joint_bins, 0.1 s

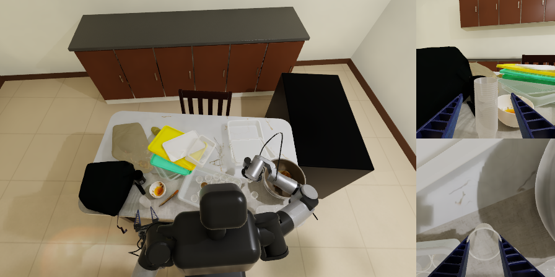R joints -42 -63 38 -118 -59 93 -7, 352 -267 80, 20 -11 -97, -48 -88 0, 41. L joints 44 32 -19 -96 39 -70 103, 193 374 128, 95 17 26, 18 -98 0, 70. Camera -88 31 1330, 52 -4 -85, -7 -100 0

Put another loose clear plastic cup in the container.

111 128 137 122 118 132 131 97 128 128 128 128 128 128 128 173
